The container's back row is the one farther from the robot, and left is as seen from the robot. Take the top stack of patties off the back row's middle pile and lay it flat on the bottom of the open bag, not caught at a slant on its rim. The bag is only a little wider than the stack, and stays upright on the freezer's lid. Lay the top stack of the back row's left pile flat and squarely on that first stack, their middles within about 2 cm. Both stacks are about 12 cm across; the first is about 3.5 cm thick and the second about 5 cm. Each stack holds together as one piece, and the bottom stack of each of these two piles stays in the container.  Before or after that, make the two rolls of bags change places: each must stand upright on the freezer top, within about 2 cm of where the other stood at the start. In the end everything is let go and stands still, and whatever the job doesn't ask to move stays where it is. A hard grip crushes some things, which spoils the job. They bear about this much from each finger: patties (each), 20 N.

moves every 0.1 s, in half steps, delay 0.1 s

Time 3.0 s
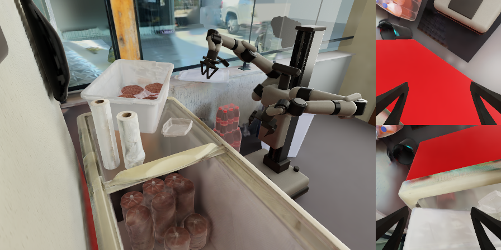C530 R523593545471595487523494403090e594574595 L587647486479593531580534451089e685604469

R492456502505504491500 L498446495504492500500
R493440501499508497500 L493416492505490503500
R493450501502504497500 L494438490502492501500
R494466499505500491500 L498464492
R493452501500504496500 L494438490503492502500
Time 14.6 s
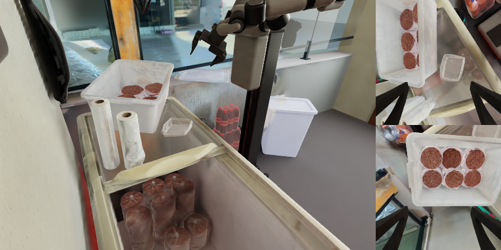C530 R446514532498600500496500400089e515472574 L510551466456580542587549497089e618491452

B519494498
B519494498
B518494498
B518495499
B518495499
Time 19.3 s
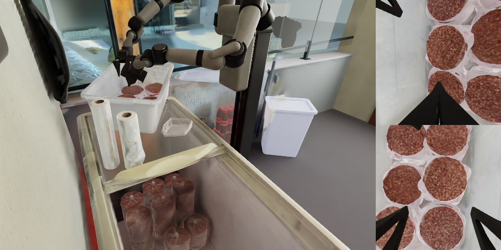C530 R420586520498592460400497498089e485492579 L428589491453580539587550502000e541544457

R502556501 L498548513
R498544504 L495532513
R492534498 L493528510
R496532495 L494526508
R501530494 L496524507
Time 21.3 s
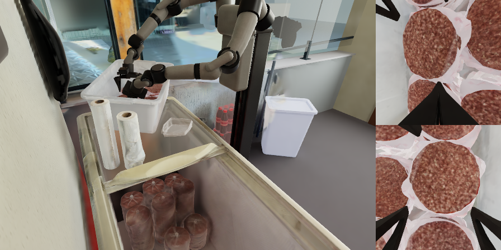C530 R419606521499592460400498499089e480506576 L427609493454580539587549502000e538552464

L497494501
L497494501
L499494502
L499496502
hold
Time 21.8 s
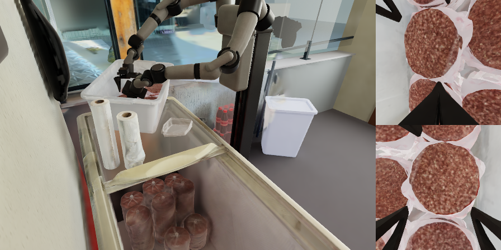C530 R419606520499592460400498499089e480506575 L426609493454580539587549502000e538552464

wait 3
R492514503 L495514502
R484532505 L487530503
R492538507 L492532503
R503536504 L496524503
R504524497 L496518503
R502520496 L497516501
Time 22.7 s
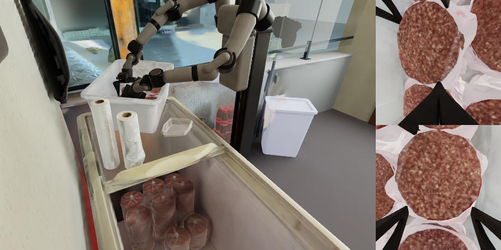C530 R416613521497591460400497499089e479513573 L424614493454580539587550502000e535553468

R502512501 L501510503
R503504495 L499508506
R501498489 L495508509
R501496489 L498508508
R505496487 L499506511
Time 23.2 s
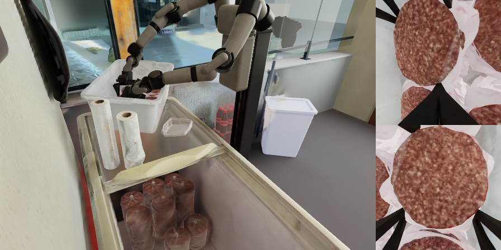C530 R416616520497592460400496499089e479515571 L423616494453579539587550502000e533553470

R506496483 L500506513
R507496481 L499506515
R508496480 L500506518
R509496478 L500506522
R512496477 L499506524
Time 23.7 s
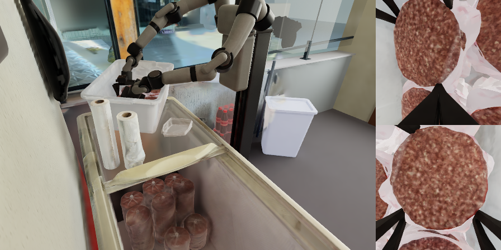C530 R415616520497592461400496499089e479515570 L423616494453579538586550502000e533553470

R512496477 L502504523
R512494477 L502504523
R512494477 L502504521
R512494477 L504504522
R512494477 L502504521
R512496477 L504506522
R512496477 L502504521
R511494479 L504504522
R511494479 L504504522
R511494479 L504506522
R511494479 L505508521
R511496479 L504506522
R511496479 L502504521
R511494479 L502504521
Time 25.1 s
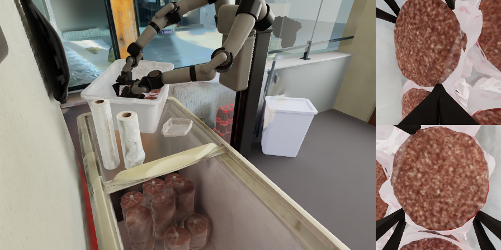C530 R415616520497592462400496500089e479515570 L422616494453580538586550503000e533553471

R510494480 L502504521
R511496479 L502504521
R511496479 L502504521
R510494480 L502504521
R509492482 L503500520
R507490486 L503496520
R508488484 L506492519
R510488485 L506486519
R509478487 L504476518
R505470489 L501466521
R502454492 L498450526504504500500
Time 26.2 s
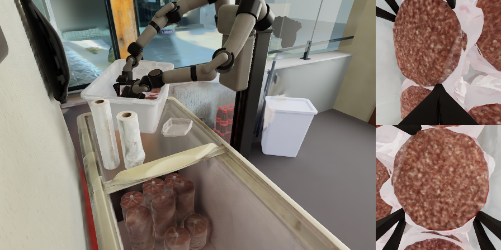C530 R416615519497592461400497500089e479514571 L423616493453581536587549503000e534553469

R500444496 L497440528504504500500
R498456495 L495452527504506502500
R498476495 L495472527504506502500
R505492496 L501486530504506500500
R506494496 L501488530504506500500
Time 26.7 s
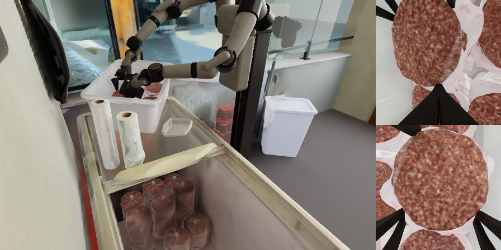C530 R416608518497592461400496500089e480509572 L423609493453581536587549504000e535551467

R506494496 L501488530504506500500
R506494496 L501488530504506500500
R503494495 L500488527504504502500
R504492493 L498488526504504502500
R504492493 L499488524504504502500
R504492493 L499488524504506500500
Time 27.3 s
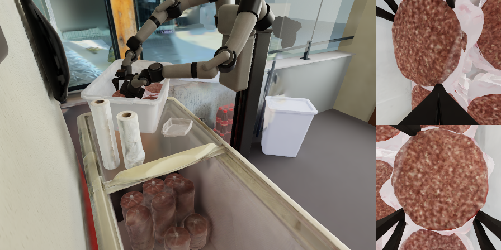C530 R416608519497592461400497500089e480509573 L423609493453581536587549504000e535551467

R504492493 L497486523504506502500
R504492493 L496488525504504502500
R501492494 L496488525505504503500
R502492492 L497486523504504500500
R502492492 L496484525504504502500
R501492494 L496486525505504503500
R502492492 L497486523504504502500
R502492492 L497484523504504502500
R503444490 L497438523504504502500
R504396488 L497390523504504502500
R499362484 L494358520503506504500
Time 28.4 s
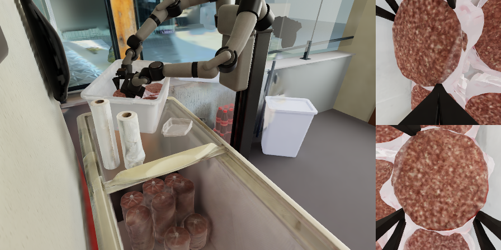C530 R417604519498592462400498500089e481506574 L424605494455581537588547504000e536550465

R499358484 L495356518502506505500
R524374474 L521372508
R542384465494498499500e528432532 L540380500502502501500
R554414456492496498500e522450527 L552412491
R555442454491494500500 L554440487499502502500
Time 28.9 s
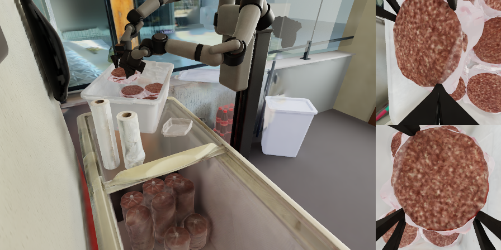C530 R421578517498592462400498501089e486489579 L428578492454581536588548505000e540542457

R561460455494494499500 L561460486
R545472465496496500500 L541470498e532498481
R543478464494496499500 L542480497501502498500e536500482
R557486459495496497500 L554486491
R569488452495494497500 L566488484500502500500
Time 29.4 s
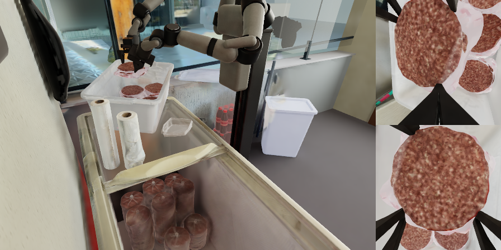C530 R433571509499591458400498498090e489483582 L441569484453582533588548505000e553538448

R549484460494496499500 L547490495
R547486461494496499500 L546490494502500501500
R557486455494494499500 L555490490502500501500
R568486450494494499500 L565490484501500498500
R548486459496496500500e497498501 L544492493
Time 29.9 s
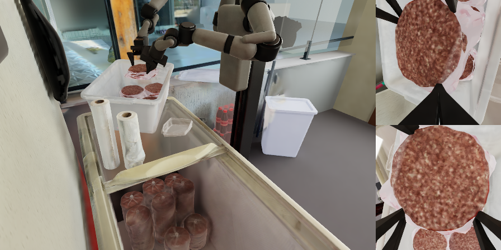C530 R447571501502590456400500495090e490481582 L455568477454584530588546506000e567533443

R548486459494494499500e496500500 L544492493502502501500
R559486456492494498500 L555490490501502503500
R570488451493494496500 L566492485500502500500
R548484459494496499500 L545492491
R549482458493496501500 L545492491500500500500
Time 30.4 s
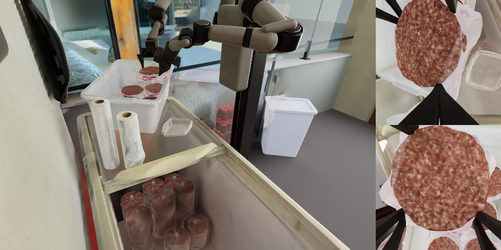C530 R460571494504589455400501493090e490481581 L468568469455585527589545507000e581524440

R560484454494494499500 L554490487e552420504
R570484446492492498500 L565494482500502500500e557400511
R549482457492494498500 L546490490
R549484457492496498500 L543488491497500501500
R558488453492496498500 L554490487
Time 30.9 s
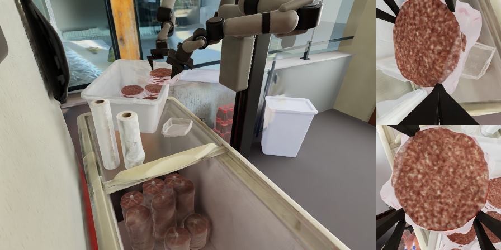C530 R472571487506588453400502491090e490481577 L481569463455586524589545508000e592508441

R572490447491494500500e489512478 L566494480500500500500
R549488457494496499500e489512486 L545494491
R548504464495498497500 L540504496500504500500
R552518464495500497500 L543514495502506501500
R563526456492498498500 L553524489
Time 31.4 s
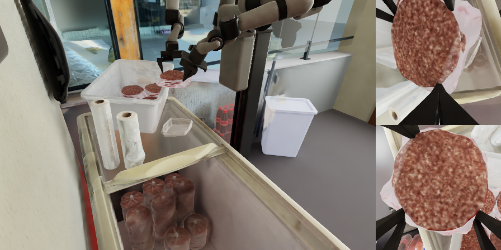C530 R484572479506587451401501489090e488484573 L494570455455587521589544508000e599494447

R544514466493498496500 L535518498
R532526473495500497500 L522530505502506501500
R529542474494504499500 L514546503500508504500
R537558472495504497500 L523564503504508502500
R526536480 L515542510504508500500
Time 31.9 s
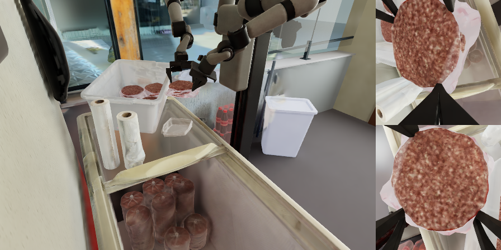C530 R493583474505586450400501491090e486491566 L503580450456587520590544505000e600492448

R512536481494502499500 L500540513504508502500
R504548484493506501500e499526470 L492552516504510505500
R509562487496506500500e501532467 L495568518505510503500
R506540488 L494546520505508503500
R504526484494504499500 L489532517505508503500
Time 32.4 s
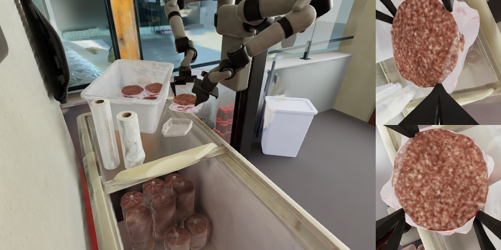C530 R496598473504586450400502495090e484500559 L505595449458588522590543502000e598501444

R499526484494504499500 L487528516504508505500
R500526487496504500500e505514478 L493532519505508503500
R504522488e507504477 L494526520505508503500
R502512487 L492516520503506504500
R499504484 L489508517503506504500e488510501
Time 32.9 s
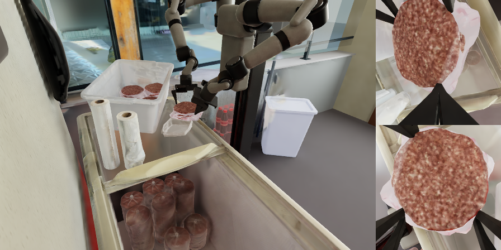C530 R497607473503586449400503498090e485505555 L505603449459588524590543499000e597509442

R499502484495502502500 L491508518505504503500e488508501
R497502485495502502500 L484496519503506504500
R494500486493502501500e511488483 L477488518503506508500
R496500487e513486480 L485496520504506506500
R500498487 L488500519504506505500
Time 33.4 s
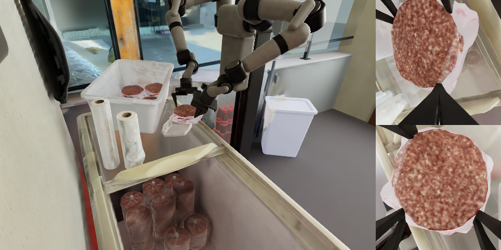C530 R497610473502586449400502500090e485506553 L504606449459588525590543498000e596511442

R502496483 L490502515503504504500
R503494486 L494502517503504504500
R501490485 L492498516
R501490485e507490490 L492494516
R501490485e507490490 L492494516
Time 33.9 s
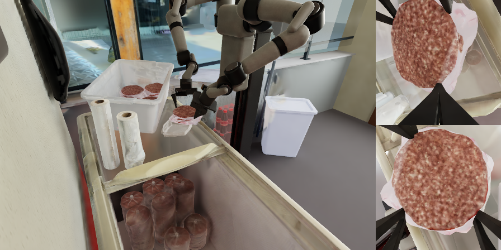C530 R496611473502586449400502500090e486506552 L504608449459588525590543497000e595512442

R503488486 L492494516
R501488485 L490492515
R501488485 L490492515
R501488485 L492492516
R500488487 L492492516
R500488487 L489492517
R501488485 L490492515
R501488485 L490492515
R500488487 L491492518
R500488487 L491492518505504503500
R501488485 L490492515
R500488487 L492492516
R502488487 L491492518
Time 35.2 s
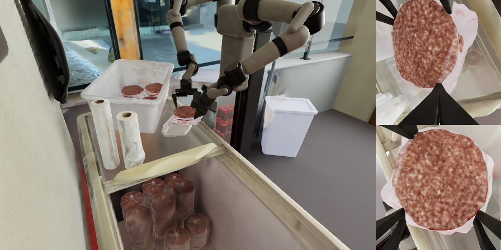C530 R497611473502586449400502500090e487506551 L504608449459588525590543497000e595514442

R503488486 L491492518
R486506488500504500500 L472512519507506504500
R471524492504508502500 L453532521511510505500
R481518493 L464524526509508505500
R486514497502502501500 L475518532508508502500
R483514494500502500500 L469518525507508504500
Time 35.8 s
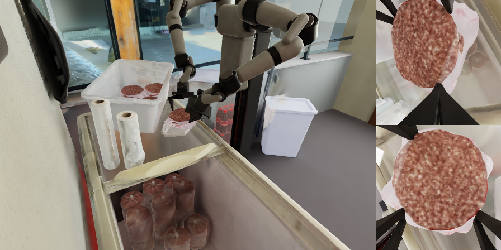C530 R492615473499587451400500504090e487508550 L499612448458586528589545496000e592521441

R477516493 L464520526507508504500
R476514494 L468516528506506501500
R488504492 L478506525505506503500
R493504492 L484504523505504503500
R494508490 L485508521505504503500
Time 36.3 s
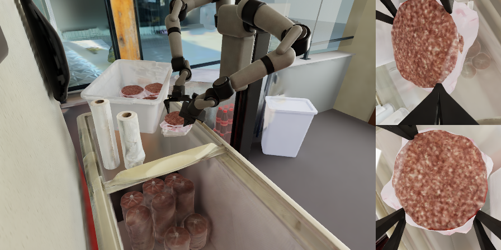C530 R487619474497588452400500506090e486511550 L493617449459586531589545494000e588529441

R494504490 L486506522504504502500
R499504488 L491506522504504502500
R502504487 L494506520
R504506488 L494508520504504502500
R504500488 L496506521504504502500
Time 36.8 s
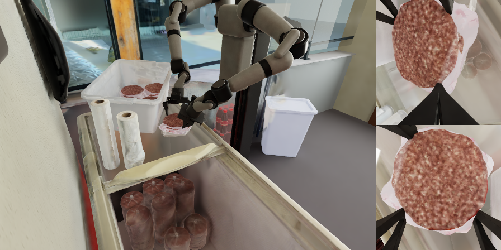C530 R485622474497588453400500506090e486513549 L492620449458586531589545494000e587532441

R504500488 L496506521
R504502488 L497510519
R505504489 L497512519
R505502487 L495508518
R501498485 L494500517
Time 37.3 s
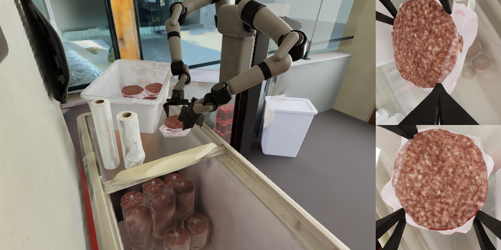C530 R486625475498588453400500506090e486515549 L492623450459586531589545493000e587534442

R501494485 L493496519505502503500
R500492487 L493494519505502503500
R500492487 L493494519505502503500
R500492487 L493494519505502503500
R500492487 L493494519505502503500
R500492487 L493494519505502503500
R500492487 L493494519505502503500
R500492487 L493494519505502503500
R500492487 L493494519505502503500
R500492487 L493494519505504503500
R500492487 L493494519505502503500
R502492487 L493492519505502503500
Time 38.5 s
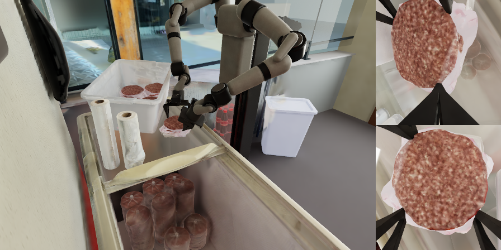C530 R486625475498588453400500506090e487516549 L492623449459586531589545493000e586534442

R502492487 L493494519
R501492489 L494494515
R499494493 L495494511
R499496497 L495494504
R496496503 L496494503
R493494510 L501492498
R488492514 L500488491
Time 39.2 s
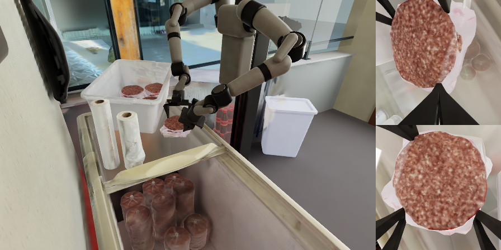C530 R486625475498587451400501505090e486516549 L493624449460586533589545493000e586535442

R486492518 L501486485
R481490519 L501484476
R482490522 L506484476
R483492525 L511488474
R488492523 L521488472
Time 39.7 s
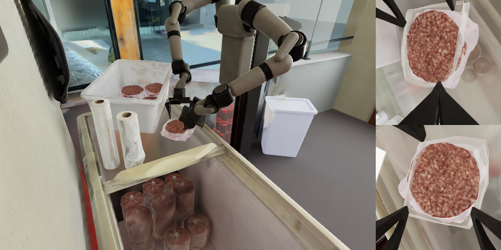C530 R488623476501586450400503504090e486514551 L494622449459584536589546493000e587533442

R496490521502502505500e492494520 L525484473
R511484519502502505500e494490517 L538478474
R513480518503504504500 L543472482
R519474516 L547468483
R511466514504504505500 L545462483
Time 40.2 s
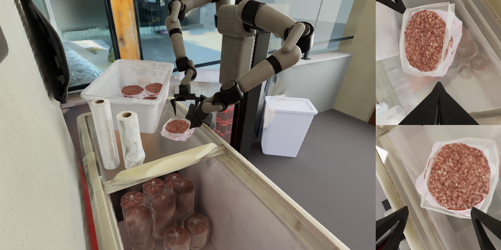C530 R496619478502586449400503503090e485510553 L501617446458584535588546494000e591525441

R495428513504496506500 L527422482496492500500
R485396512502488505500 L511390483496484500500
R468380510502486505500 L499370479495482502500
R464382513502488505500 L501374476493482501500
R448388518499490506500 L488388489488488496500
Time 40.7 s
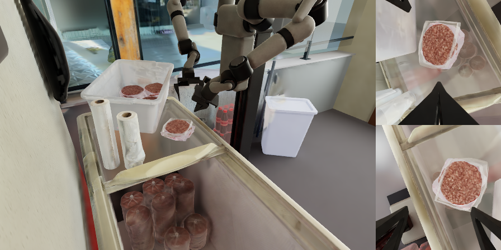C530 R500597478506586450400503493090e488494558 L504595446454583532588548502000e597506443

R432392519496490507500e534416556 L467394499482494495500
R412426522496496507500e523444552 L447422511479502498500
R406452521495500509500 L440448512478508500500
R409470525495502506500 L438468515479510498500
R434478520 L461482511486508497500
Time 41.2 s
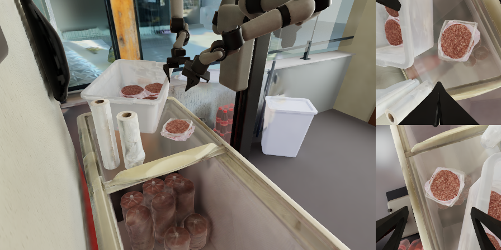C530 R488578480509584447401500484090e493479568 L494577449457588520589545496000e597499445

R427486519497504505500 L454482510485510499500
R419490522495502504500 L444490509479512498500
R407492524493504505500 L427486519478514500500
R431498525496506503500 L455490509487508500500
R437502526499506502500 L454488506487506500500
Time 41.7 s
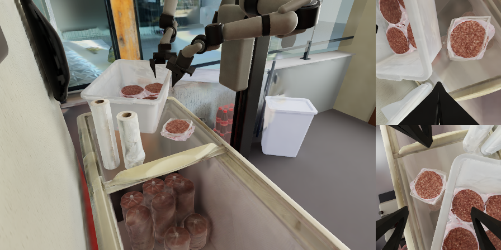C530 R472574482506581442401497485090e492479573 L481575456460591514588542479000e589510441

R427496524496504503500 L445490503479508498500
R408494527493504505500e482520527 L427486519478514500500
R433498526495504504500e485516524 L453486509486508502500
R438500524497506501500 L454488506487508500500
R426496523496504503500 L444492508479510496500
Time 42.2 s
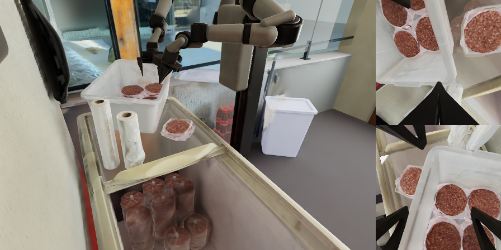C530 R459573485504579439401495486090e490482577 L468573460461592505586538466000e576521440

R409492525494504504500 L430490523479514498500
R441498524 L458490517487510500500
R442500526498504504500 L457490509487508500500
R428498526495504504500 L445496506479510496500
R409496530494504504500 L431494521479514498500
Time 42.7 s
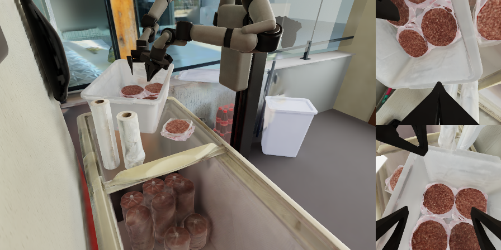C530 R445572487504576435401493486090e488486577 L455573465463593496582531452000e563527443

R442502526 L456490516487510500500
R444516525499504502500 L460502509487508500500
R435524523496502503500 L449518503481508497500
R419532526496504503500e476550499 L438526516479510496500
R446526526e482536504 L457510514487508498500
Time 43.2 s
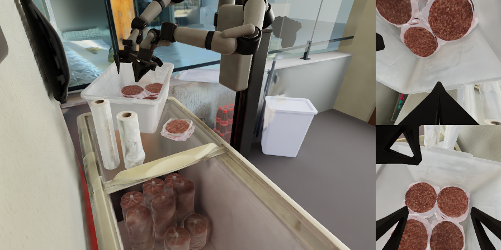C530 R430573489502572430401490488090e484493576 L442576470463592487576523440000e548530449

R464546522502504501500 L469522504491504500500
R461562523 L471546490489502499500
R456576520500504500500 L469566495490504497500
R471554517 L481548502495504497500
R484556514 L490548497
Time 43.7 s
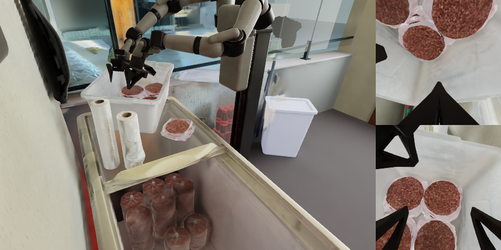C530 R420584490500570428401489490090e480504573 L433585472463591482573517434000e539533456

R485566512 L492558489
R484574510 L496574487
R492566516 L502562492
R493552514 L500546491
R488544514 L496538489
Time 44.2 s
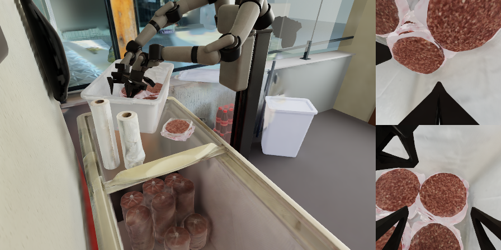C530 R419598489501570428401490490089e479515568 L431599472463591482573517433000e536538459

R486540515 L497538487
R491538518 L501536489
R494534517 L502528492
R492524516 L502522492
R491520518 L503518490
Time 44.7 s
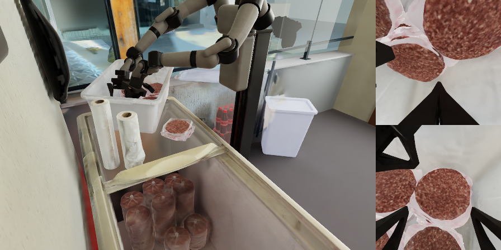C530 R418604488500569428401490490089e480521565 L430605471462591482573517434000e535541461

R491518518 L503516490
R490518520 L503516490
R490516520 L503516490
R491516518 L503516490
R491516518 L503514490
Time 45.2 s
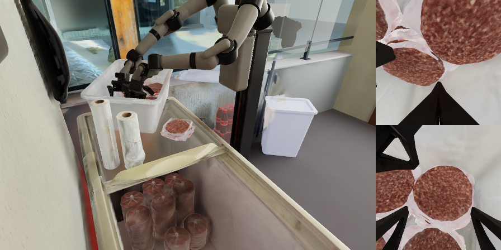C530 R418608488500569428401490490089e480524563 L429608471462591482573517434000e534542462

R493514519 L503510490
R492510521 L503506490
R490506520 L504504488
R489506521 L504504488
R492506521e495500513 L504504488
